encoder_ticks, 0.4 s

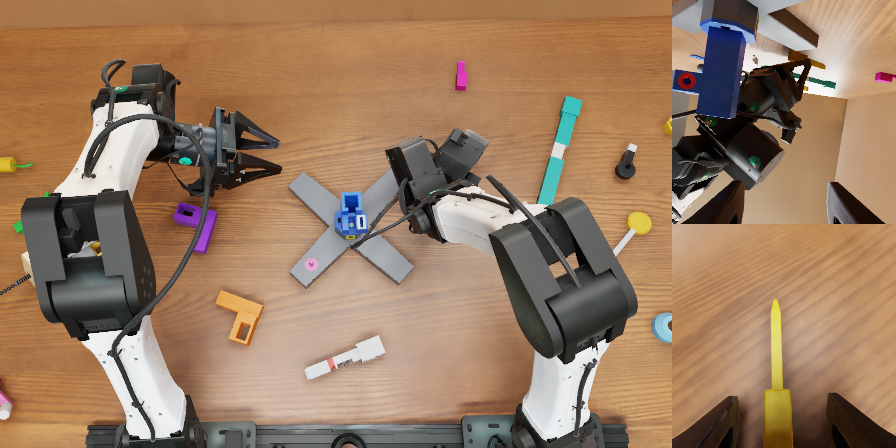R joints 24 116 59 -5 37 49, 428 -173 25, 61 -38 -69, -54 -84 -1, 46. L joints 4 121 91 -62 67 -95, 400 120 157, 3 -92 -40, 99 9 -13, 43. Camera 21 36 913, 34 -1 -94, -2 -100 0
2319,3373,2720,1993,2465,2606,46,2091,3420,3078,1339,2805,962,43

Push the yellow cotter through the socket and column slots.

2319,3395,2729,1996,2452,2598,46,2091,3420,3078,1339,2805,962,43
